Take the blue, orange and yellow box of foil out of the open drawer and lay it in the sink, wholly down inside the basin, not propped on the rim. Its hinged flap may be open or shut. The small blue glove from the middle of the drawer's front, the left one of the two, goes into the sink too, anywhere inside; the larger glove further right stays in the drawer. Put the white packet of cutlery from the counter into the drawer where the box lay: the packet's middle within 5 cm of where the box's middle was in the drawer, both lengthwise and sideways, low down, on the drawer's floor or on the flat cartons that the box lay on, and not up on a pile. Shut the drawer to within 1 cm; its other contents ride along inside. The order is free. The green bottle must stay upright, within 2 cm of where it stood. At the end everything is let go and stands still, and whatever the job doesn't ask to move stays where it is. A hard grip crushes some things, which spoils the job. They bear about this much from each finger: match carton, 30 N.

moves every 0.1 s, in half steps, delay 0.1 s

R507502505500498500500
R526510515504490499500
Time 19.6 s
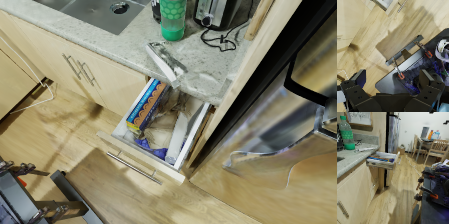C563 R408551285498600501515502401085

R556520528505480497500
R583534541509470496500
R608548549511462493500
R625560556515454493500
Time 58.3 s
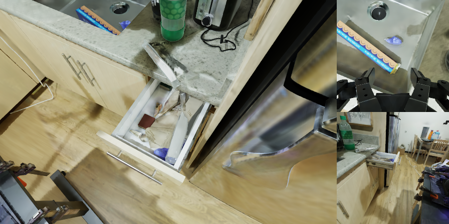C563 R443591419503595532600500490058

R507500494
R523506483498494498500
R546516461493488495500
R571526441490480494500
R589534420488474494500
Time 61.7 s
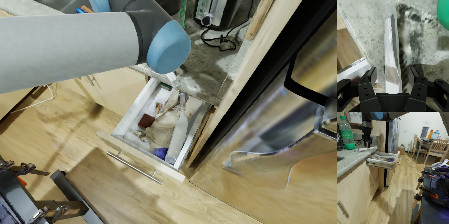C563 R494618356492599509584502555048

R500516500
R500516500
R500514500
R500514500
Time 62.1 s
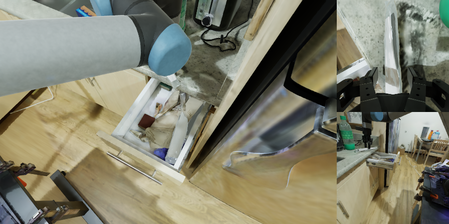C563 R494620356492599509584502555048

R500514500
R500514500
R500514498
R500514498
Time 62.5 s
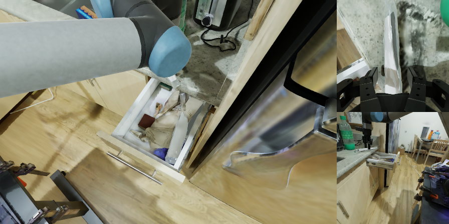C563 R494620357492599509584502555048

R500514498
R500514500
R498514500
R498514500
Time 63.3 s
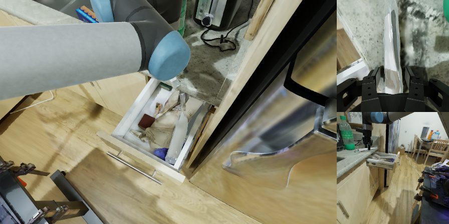C563 R494622356492599509584501555040

R500500498500500500478
R500498500500500500489
R500496500500500500484
R500496500500500500493
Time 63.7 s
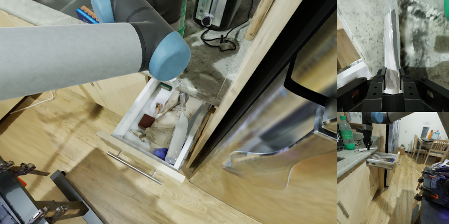C563 R494622356492599509584502555018

R500496500500500500482
R500496500500500500482
R500496500500500500482
hold
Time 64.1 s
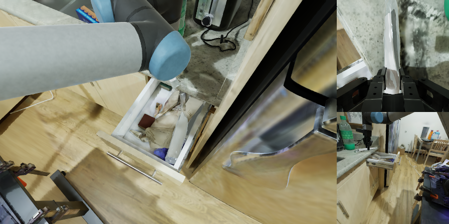C563 R494622356492599509584502555018

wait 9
R495490497
R490482494
R486474491
R483476489
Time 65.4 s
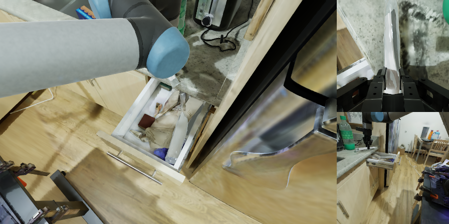C563 R493619356492599509584501555018

R483476487
R483476487
R483476487
R483478487
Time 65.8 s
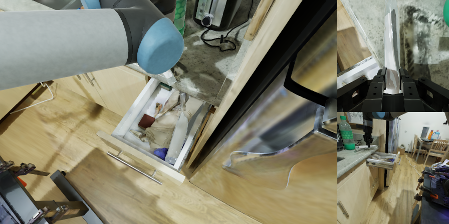C563 R490614354492599509584501555018

R488488492
R495498495
R498504498
R498506498
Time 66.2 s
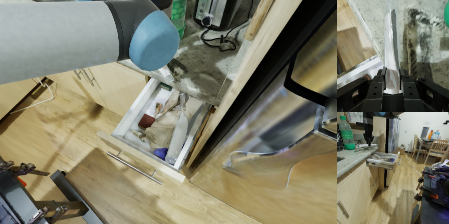C563 R489612353492599509584501555018

R498506498
R500504498
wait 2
R498502492498504500490
R492502475497514503490
R484500448493530506490
R476496423490548509490
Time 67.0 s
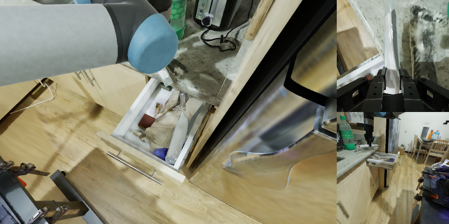C563 R487613349491599508587504549018

R470496404488560509490
R461496392486568509490
R454498387483570508490
R449498391481570508490
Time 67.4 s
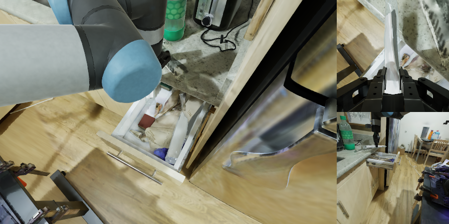C563 R480613331487599503599512511018

R448500399483566508490
R451502413485558507490
R462502431489546505490
R476500456492530502490
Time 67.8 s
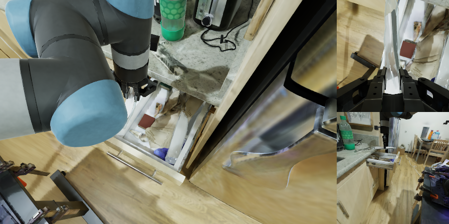C563 R472613315483599499595516474018

R489498480496514501490
R497498497
hold
hold
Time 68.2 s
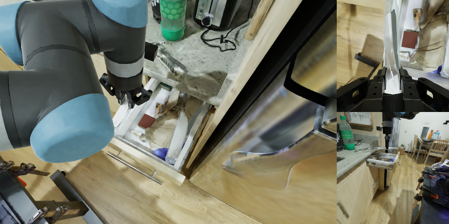C563 R470613312482598498594516469018

hold
R515534511498506500490
R542612533496516501490
R561688552494524501490
R551684546494522501490
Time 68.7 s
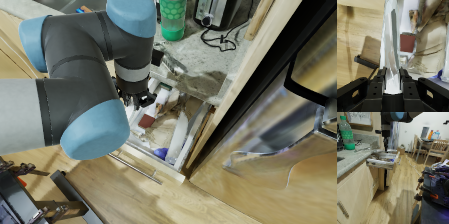C563 R476629316482598498591516461018

R524604525497512503490
R506532509
hold
hold
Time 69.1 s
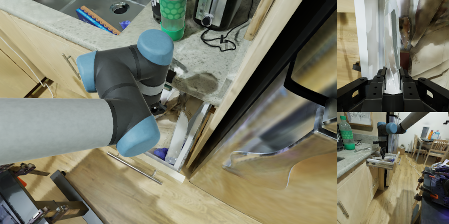C563 R479642319481598497588516456018

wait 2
R505504511503500497490
R509508521507500496490
R512512526509500496490
R512514526509500496490
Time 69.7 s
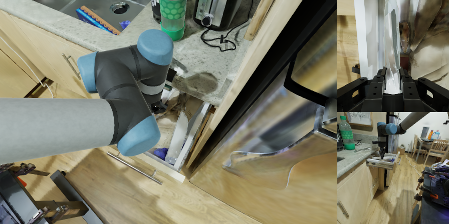C563 R480643322482598501589516457018

R512512526509500496490
R514512527509500496490
R512514526509500496490
R512514526509500496490
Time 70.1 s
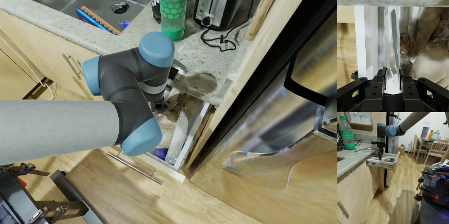C563 R483645327485599506589516457018

R512512524509500496490
R512512524509500496490
R511512522507500496490
R509512523507500496490
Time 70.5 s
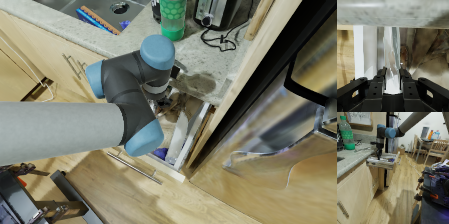C563 R485647331488599512589516458018

R509514521505500497490
R509512521505500497490
R508514517506500499490
R508512517
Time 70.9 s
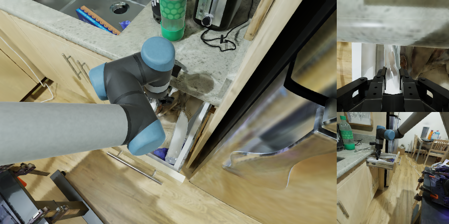C563 R487649335490598515590516459018

R508512517506500499490
R508512517505500497490
R505508511503500497514
R501506504502500500512
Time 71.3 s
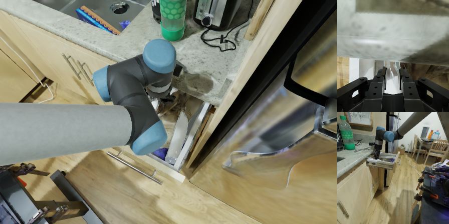C563 R488651337491598519590516459018

R498502500500500500512
hold
hold
hold
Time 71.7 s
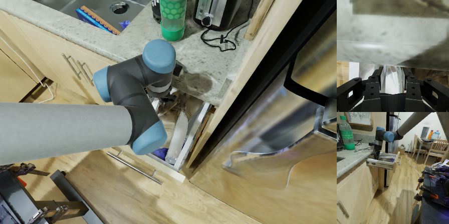C563 R488651338491598519590516459030

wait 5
R501488496
R502478491
R502468489
R502468489
R502466489
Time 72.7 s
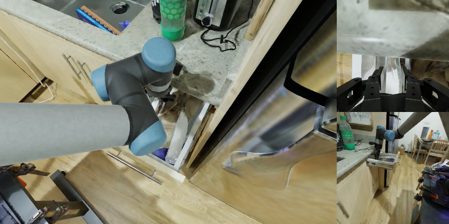C563 R488648336491598519590516459030

R501466487
R502476491
R501486494
R502496498
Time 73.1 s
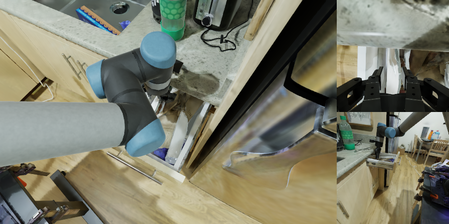C563 R488644335491598519590516459030

R502496498
R502496500
R502496500
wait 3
R502494489
R505484460504502499500
R503468415507504496500
R498456373512504491500
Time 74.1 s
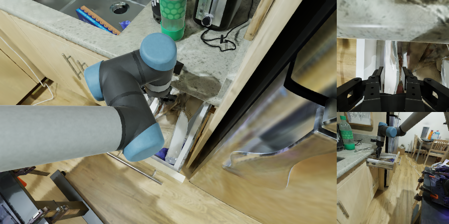C563 R489641328492598520590516458030

R484448346514504489500
R470448330515506486500
R451450329515508484500
R436458334514508480500
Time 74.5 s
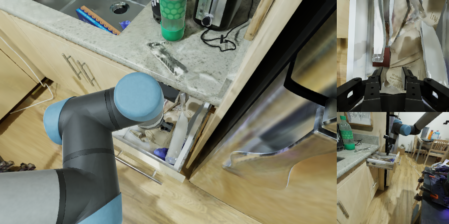C563 R484632299501596529589513456030

R423466351514506478500
R420478375512506481500
R425486402509504484500
R437492432505504487500
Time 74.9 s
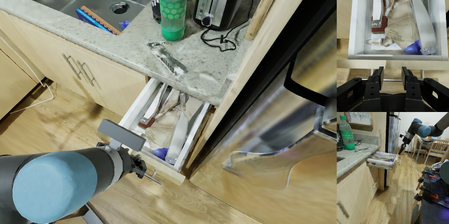C563 R470627275513592536588505454030

R458496460502502491500
R480500484
R495502497
hold
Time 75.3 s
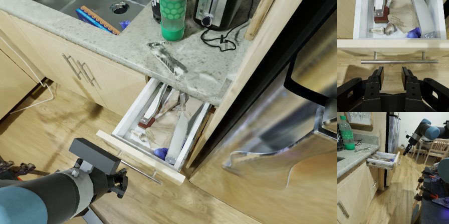C563 R466626270517592536588502453030

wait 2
R498512500502500500506
R500524498503500497506
R499532496505500497511
R499534496506500499506
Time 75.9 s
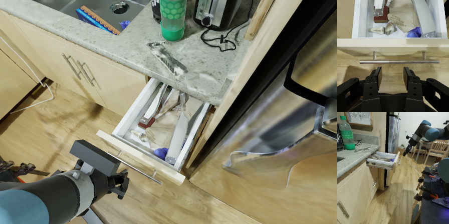C563 R466629270519591538588501453036

R499534496506500499511
R499534496506500499506
R499534496505500497511
R499534496504500499506
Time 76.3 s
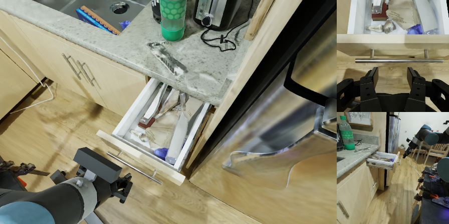C563 R466635269520589541588502453048

R497534497504500499511
R497534497504500499506
R497534497505500497512
R499534496505500497506
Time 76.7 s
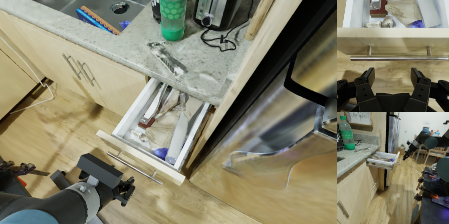C563 R466641268521588543588502453060

R499534496506500499512
R499534496506500499506
R499534496506500499512
R499534496503500497506
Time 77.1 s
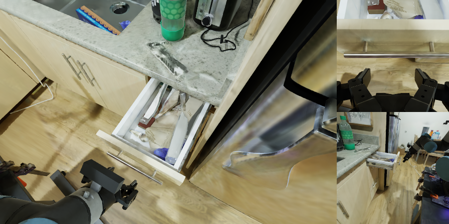C563 R466646267523586546588502453072

R500534500504500499511
R501534504504500499506
R505526513504500499507
R510518518
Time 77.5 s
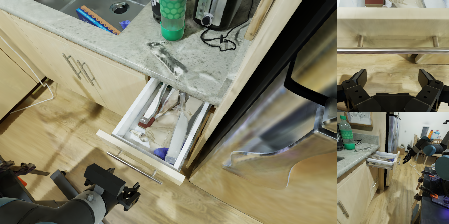C563 R467652268524584548588502453083

R514508526
R515504529
R515502531
R515502531
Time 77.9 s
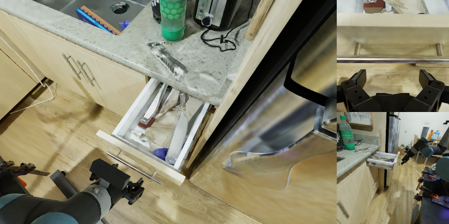C563 R469652273524584548589502453084

R514502526
R514502527
R515502529
R515500531
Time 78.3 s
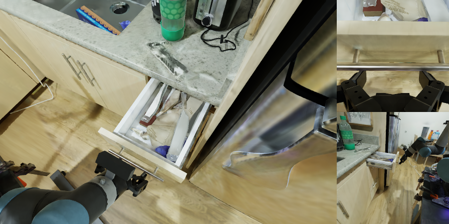C563 R472653277524584548588502453084

R515500529
R517500529
R517502531
R517500531
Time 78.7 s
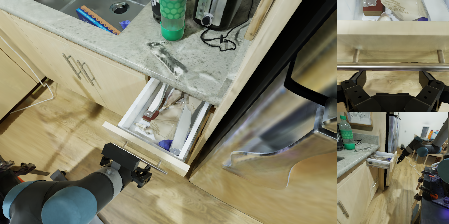C563 R474653282524584548588502453084

R515500531
R515500529
R515500531
R517500531
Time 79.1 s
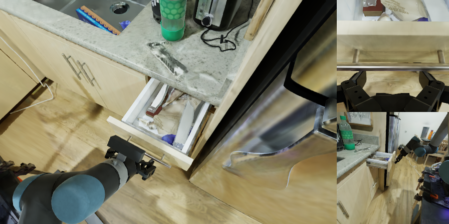C563 R477653287524584548588502453084

R517500531
R517500531
R515500531
R515500531
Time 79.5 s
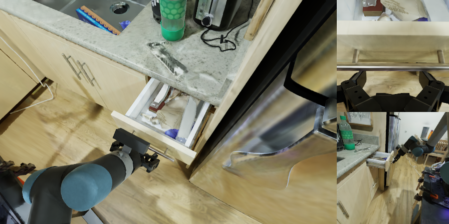C563 R480653292524584548588502453084

R515500529
R517500531
R517500531
R517502531
